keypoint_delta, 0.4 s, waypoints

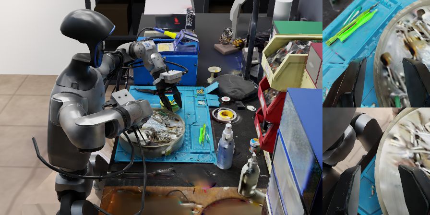R -117 640 888, -39 72 57, 82 -2 57, 33. L 43 642 1008, 42 68 -60, -82 -1 -58, 34. Camera 729, 0 54 84, 100 0 0

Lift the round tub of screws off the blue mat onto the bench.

R476517507527496531529496509 L527515492472501497473500476
